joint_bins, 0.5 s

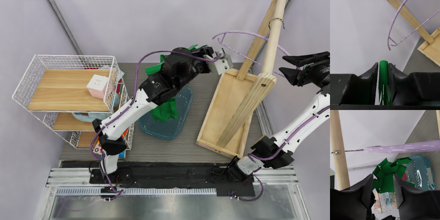R joints -51 87 122 -71 -61 51, 293 -411 474, 93 24 -28, -24 -18 -95, 43. L joints -61 111 138 -26 -15 50, 327 -128 508, 70 -72 2, -45 -46 -76, 19. Camera -173 15 955, 50 1 -86, -1 -100 -2

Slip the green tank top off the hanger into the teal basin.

125 139 145 102 123 100 122 128 128 128 128 128 128 20
